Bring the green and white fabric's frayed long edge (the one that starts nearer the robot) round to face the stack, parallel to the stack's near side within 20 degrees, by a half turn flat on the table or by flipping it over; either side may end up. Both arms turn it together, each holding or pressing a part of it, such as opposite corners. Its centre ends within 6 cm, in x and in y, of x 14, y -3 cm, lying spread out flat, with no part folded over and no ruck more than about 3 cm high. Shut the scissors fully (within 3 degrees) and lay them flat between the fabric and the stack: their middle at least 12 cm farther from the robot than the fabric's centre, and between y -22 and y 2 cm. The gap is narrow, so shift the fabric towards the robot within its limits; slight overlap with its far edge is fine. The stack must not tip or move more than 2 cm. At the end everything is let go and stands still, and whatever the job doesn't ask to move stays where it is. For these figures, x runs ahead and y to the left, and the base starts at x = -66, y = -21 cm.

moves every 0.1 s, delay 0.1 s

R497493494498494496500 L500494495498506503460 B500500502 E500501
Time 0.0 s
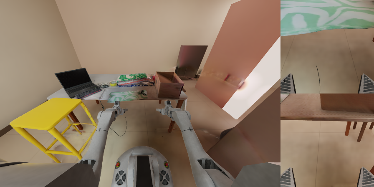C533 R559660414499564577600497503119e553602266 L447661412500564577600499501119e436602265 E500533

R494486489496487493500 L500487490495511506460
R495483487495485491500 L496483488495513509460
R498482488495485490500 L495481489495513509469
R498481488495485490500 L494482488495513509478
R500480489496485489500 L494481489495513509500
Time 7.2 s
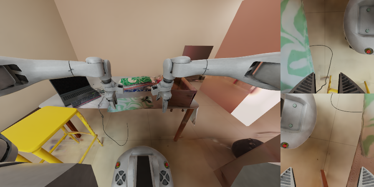C533 R542611370500599517476484596119e607529309 L448613373500599516501516401043e396510300 E500533

B521508501
B521508500
B521508500
B520508501
B520508501
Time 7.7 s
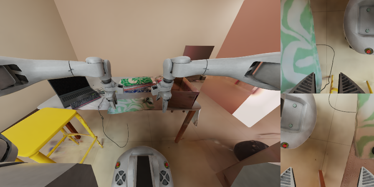C534 R542614369500599517476484596119e607532309 L448616372500599516502516401043e396512299 E500533

B520508501
B521508501
B521508501
B521508500
B521508500
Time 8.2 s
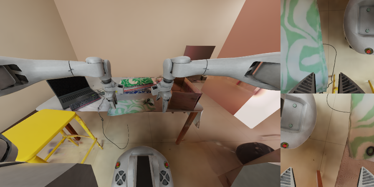C533 R544611372500599517476484596119e609529311 L450613375500599516501516401043e398509302 E500533

B521508501
B521508501
B521508501
B521508500
B521508500
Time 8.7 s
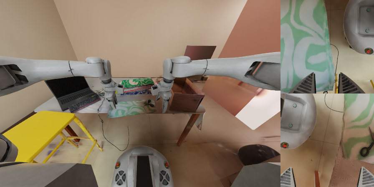C534 R543612370500599517476484596119e608530309 L449615373500599516501516401043e397511300 E500533

B521508501
B521508501
B521508501
B521508501
B521508501
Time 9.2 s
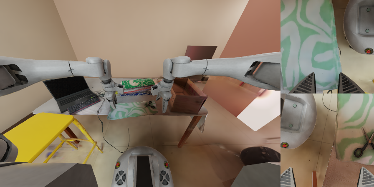C533 R539612370500599517477484596119e604530309 L446614374500599516501516401043e393510302 E500533

B520508501
B520508500
B520508500
B521508501
B521508501
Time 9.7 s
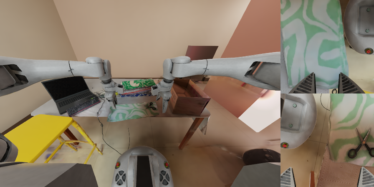C534 R537614367500599517476484596119e602532306 L444616370500599516501516401043e392512298 E500533

B521508501
B521509501
B521509500
B521508500
B521508501
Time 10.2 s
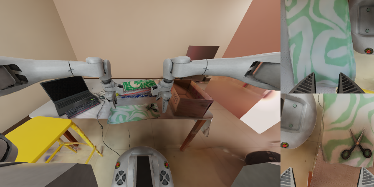C533 R540611373500599517475484595119e606529313 L447613375500599516502516401043e395510302 E500533

B521508501
B521508501
B521508500
B521508500
B521508501
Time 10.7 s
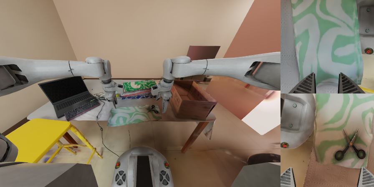C533 R541610372500599517476484596119e606528311 L448612375500599516501516401043e396508302 E500533

B521508501
B521508501
B521508501
B520508501
B520508501
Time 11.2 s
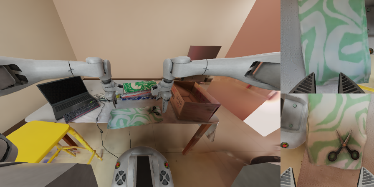C533 R541611371500599517475484595119e606529311 L447613373500599516502516401043e396510300 E500533

B520508500
B521508500
B521508501
B521508501
B521508501
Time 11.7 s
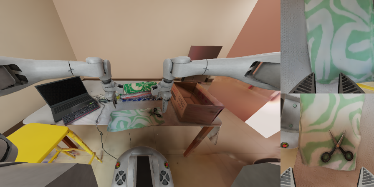C534 R540613371500599517475484595119e606531311 L447615373500599516502516401043e395512300 E500533

B521508500
B521508500
B521509501
B521509501
B521509501
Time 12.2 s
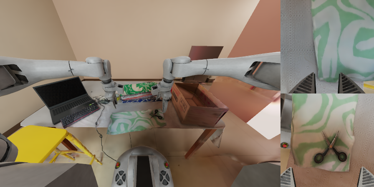C534 R542611372500599517476484596119e607529311 L448613374500599516502516401043e396509301 E500533

B521508501
B521508500
B521508500
B516506501
B511505500
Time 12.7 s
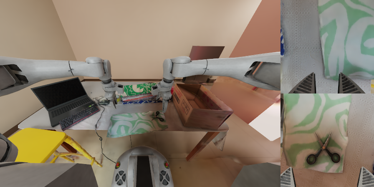C534 R545609373500599517477484596119e610527312 L452611377500599516500516401043e399507305 E500533

B507504500
hold
hold
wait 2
R500515500497499500500
R500530500495499500500
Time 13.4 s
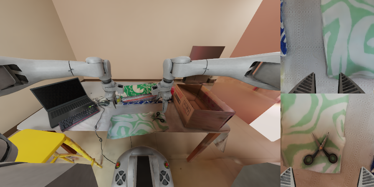C533 R541611370500599517476484596119e606529309 L447613372500599516501516401043e395509300 E500533

R500531497494500500500
R500532497494500500500e492501505
R499533498494499500500e492498506
R499523504497499500500
R498513503
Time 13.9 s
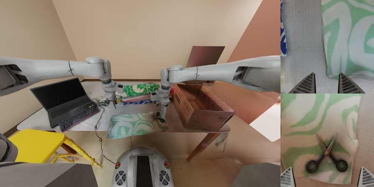C533 R541626369500600507476493597119e603532311 L447613372500599516501516401043e395509300 E500533

R499514498497499500500
R499516498497499500500e494495505
R500516497497500500500e494493505
R498507504499499500500
R499507503
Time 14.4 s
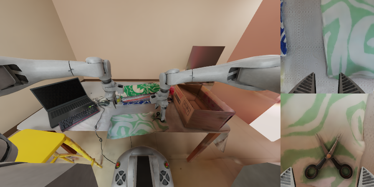C533 R541634369501600503475497597119e600531312 L447613372500599516501516401043e395509300 E500533

R499508500
R500508499498500500500e496495503
R500507499e496493503
R498502504
R499504502
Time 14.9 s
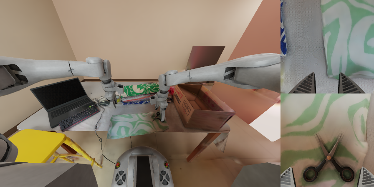C533 R541637369501600501475499597119e598531313 L447613372500599516501516401043e395509300 E500533

R500505500
R500504498
R499502499e498496502
R499502499e498495502
R499498502
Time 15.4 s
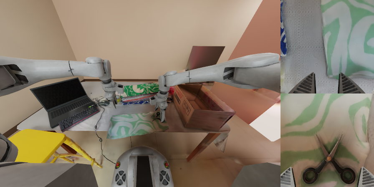C533 R541638369501600501475499597119e598530314 L447613372500599516501516401043e395509300 E500533

hold
hold
hold
hold
hold
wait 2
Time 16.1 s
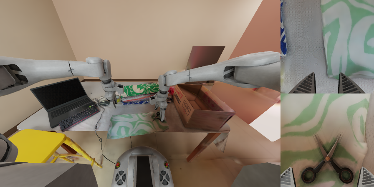C533 R541638369501600501475499597119e598530314 L447613372500599516501516401043e395509300 E500533

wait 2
R499506500499500500500
R499511500
R499513498499499500500
R499510498
R500508500
R501508500
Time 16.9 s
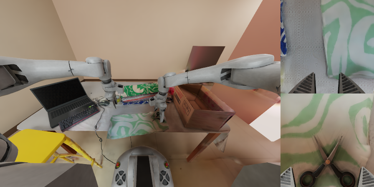C533 R540642369500600500474500597119e597531314 L447613372500599516501516401043e395509300 E500533

R501508500
R501507500e499497501
R501507500e499497501
R499502502
hold
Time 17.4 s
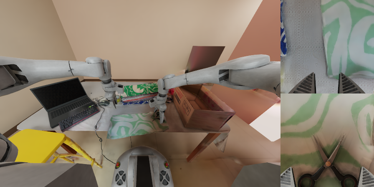C533 R541645369501600500474500597119e596532315 L447613372500599516501516401043e395509300 E500533

hold
hold
hold
R500501499500500501492
R500501499500500501492
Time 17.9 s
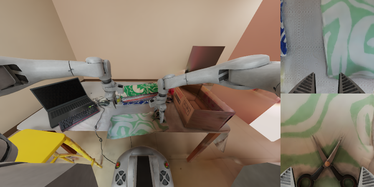C533 R541645370500600501474499596117e596532315 L447613372500599516501516401043e395509300 E500533

R500500499499500500484
R499500499500500500484
R500500500500500500484
R501500500500500500484
R501500500500500500484
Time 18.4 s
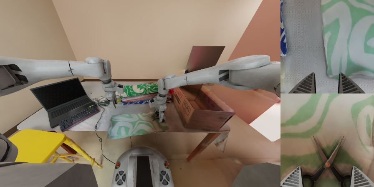C533 R540645369500600500474500596086e596532315 L447613372500599516501516401043e395509300 E500533

R500500500500500500484
R500500500500500500484
R500500500500500500484
R500500500500500500484
R500500500500500500484
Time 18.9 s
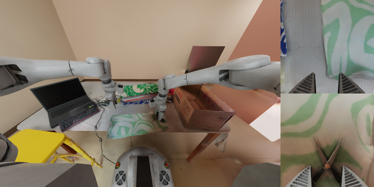C533 R541645369500600500474500596050e596532315 L447613372500599516501516401043e395509300 E500533

R500500500500500500484
R500500500500500500484
R500499500500500500484
R500499500500500500484
R500500500500500500488
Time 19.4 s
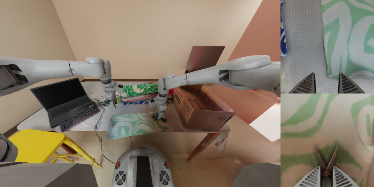C533 R541645369500600500474500596016e596532315 L447613372500599516501516401043e395509300 E500533

R500500501500500500491
R500500501500500500493
R500500501500500500495
R499500500500500500495
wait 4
R500500500500500500540
R500500500500500500540
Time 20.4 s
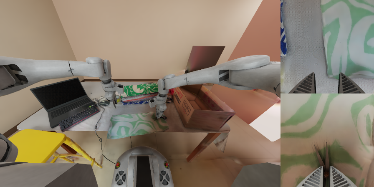C533 R541645369500600500474500596015e596532315 L447613372500599516501516401043e395509300 E500533

R500500500500500500531
R500500500500500500510
hold
hold
hold
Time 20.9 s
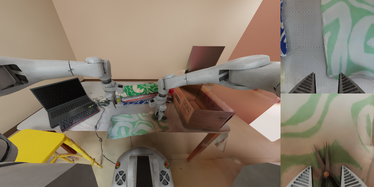C533 R541645369500600500474500596052e596532315 L447613372500599516501516401043e395509300 E500533

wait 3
R505500502500496500500
R509500504500492500500
R512500505501492500500
R508499503501496500500
R507499502500497500500
R507499502500495499500
